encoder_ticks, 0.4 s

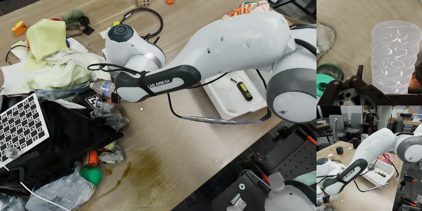R joints 22 72 9 -59 -10 138 -11, 700 382 24, 10 10 -99, -68 73 0, 79. Camera 245 499 794, 38 -25 -89, -55 -84 0
2298,2866,2152,1382,1931,3618,1928,79

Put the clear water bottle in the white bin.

2297,2863,2152,1376,1931,3619,1929,18
